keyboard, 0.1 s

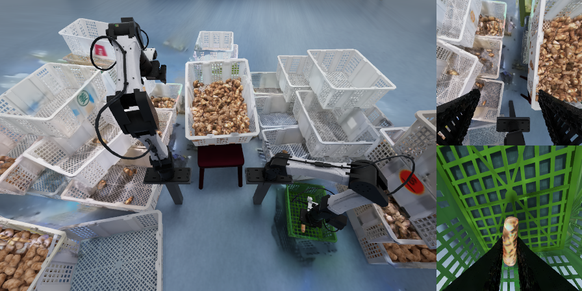R 463 996 273, -3 100 2, 93 4 -37, 21. L -269 419 680, 2 88 47, 100 -2 1, 94. Camera 1039, 1 78 62, 100 -1 0

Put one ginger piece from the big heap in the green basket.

R> f2 x5
